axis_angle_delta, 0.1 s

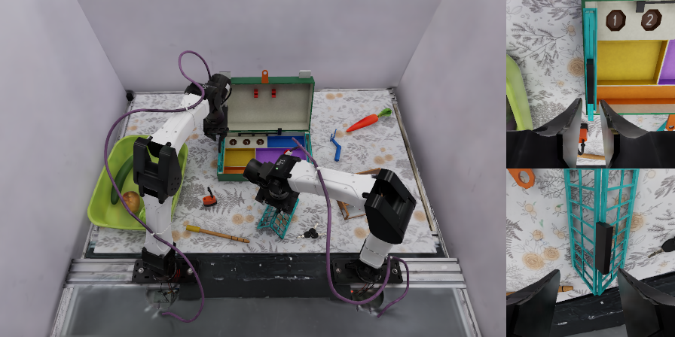R 182 -33 101, 31 -7 -95, -40 -91 -6, 60. L 417 155 143, 34 1 -94, -1 -100 -1, 20. Camera -209 11 972, 51 3 -86, 1 -100 -3

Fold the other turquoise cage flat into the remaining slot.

right position: -0.1 -0.7 -0.4; rotation: -0.99 -0.01 -0.15 3.0
left position: 0.0 0.0 0.0; rotation: 0.46 0.89 0.03 0.1; gripper: 2.0
